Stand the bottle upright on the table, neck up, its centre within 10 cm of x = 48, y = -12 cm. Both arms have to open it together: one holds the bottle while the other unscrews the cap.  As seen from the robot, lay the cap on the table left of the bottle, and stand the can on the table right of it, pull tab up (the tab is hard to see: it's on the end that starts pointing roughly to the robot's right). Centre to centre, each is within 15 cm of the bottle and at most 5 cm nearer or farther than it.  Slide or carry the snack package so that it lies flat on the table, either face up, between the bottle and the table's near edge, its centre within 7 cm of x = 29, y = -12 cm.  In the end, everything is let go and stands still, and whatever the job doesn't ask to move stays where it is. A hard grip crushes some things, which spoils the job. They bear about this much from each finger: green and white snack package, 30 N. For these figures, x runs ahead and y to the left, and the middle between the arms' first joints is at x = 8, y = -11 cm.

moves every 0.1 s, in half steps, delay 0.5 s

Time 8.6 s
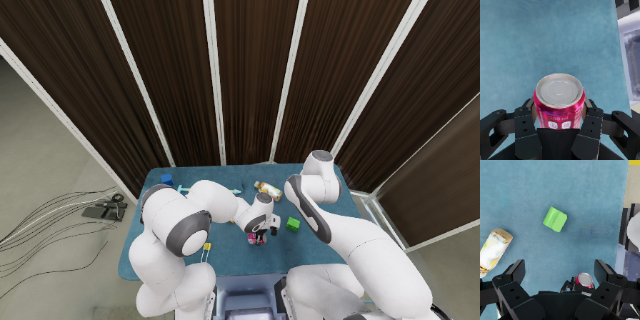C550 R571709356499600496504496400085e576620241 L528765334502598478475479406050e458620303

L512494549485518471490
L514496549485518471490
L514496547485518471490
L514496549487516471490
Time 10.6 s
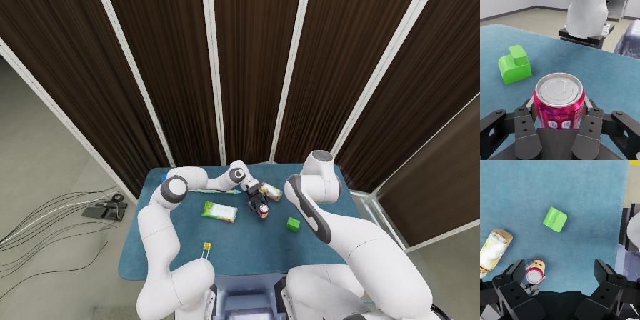C550 R571709356499600496504496400085e576620241 L538766371549546427417500444050e428677348

L502506502
L502506502
L502506502
L502506502
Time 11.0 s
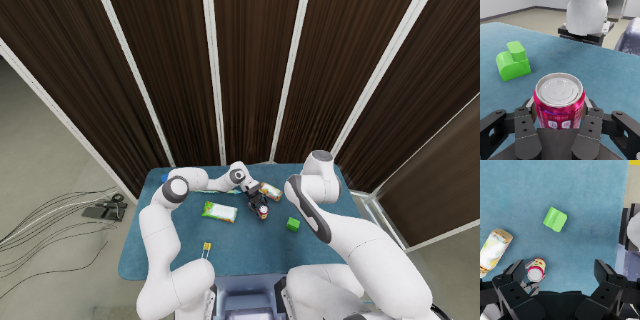C550 R571709356499600496504496400085e576620241 L538769371549546426417500444050e429679349

L502506502
L502506500
L502506500
L502506500
L502506500
L502506500
L502506500
L502506500
L500504504500500500535
L500504506500500500535
L498500510500500500535
L496494508500500498527
L483454519500502498518
L474420531500500500509
L454408534508506502500
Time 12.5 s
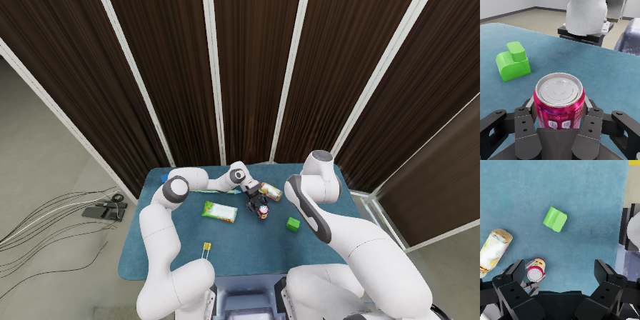C550 R571709356499600496504496400085e576620241 L538769371549546426417500444054e429679349

L443426525518512503500
L440468505524518505500
L438494493528520505500
L439504487530522505500
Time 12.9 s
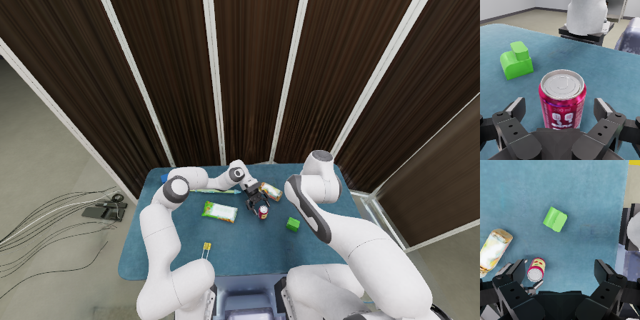C550 R571709356499600496504496400085e576620241 L536765374550546426417501444084e429677348

L440502491532520506500
L438498493532520506500
L438500491532520506500
L438502491532520506500
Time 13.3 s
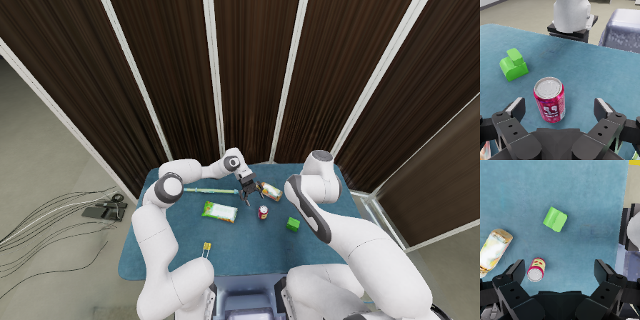C550 R571709356499600496504496400085e576620241 L525754380541558429412506453085e426665344

L438502491532520506500
L438502489530520505500
L438502489532520508500
L438502491532520506500
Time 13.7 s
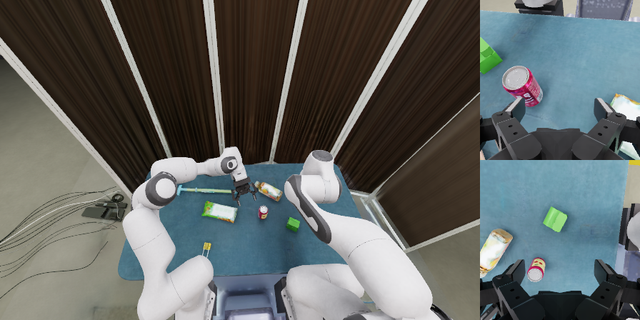C550 R571709356499600496504496400085e576620241 L512755379528574439405511470085e423654337

L438502491532520506500
L436502491530520505500
L438504489530520505500
L464502490518512505500
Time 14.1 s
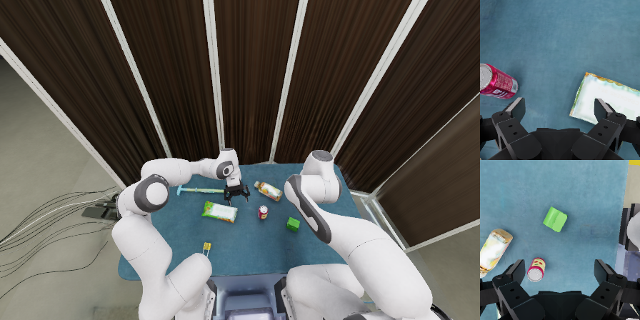C550 R571709356499600496504496400085e576620241 L499756379516588455401512488085e421642327

L470502491516508505500
L470500497516512503500
L460502492518510503500
L469504488512506503500
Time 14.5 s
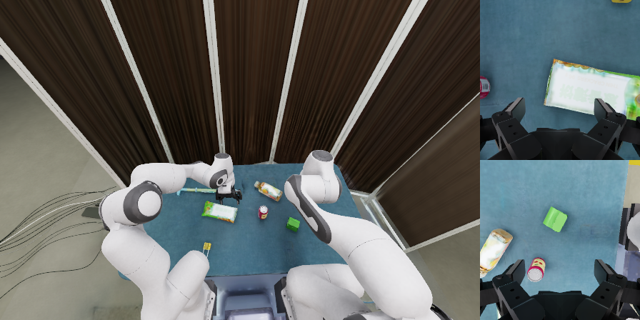C550 R571709356499600496504496400085e576620241 L487756379507597475401509506085e420632315

L480502493510506502500
L484500493508506504500
L482502493508506502500
L480502493508506502500
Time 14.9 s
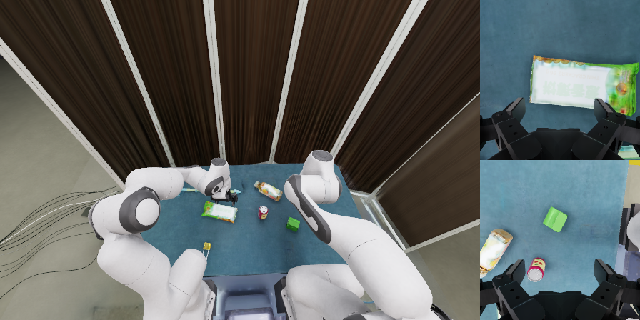C550 R571709356499600496504496400085e576620241 L480756379504599487401505516085e422627307

L482502493508504502500
L482502493506504504500
L488502493
L492502494
